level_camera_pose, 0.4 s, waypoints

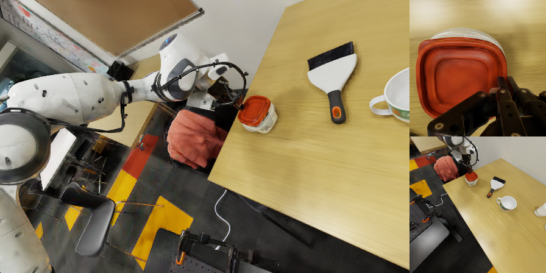R -302 525 580, 0 100 0, -75 0 66, 6. Camera 631, -54 59 60, 74 67 0
R424631395500600500425500566006

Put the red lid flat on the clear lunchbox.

R424631394500600499425501566000
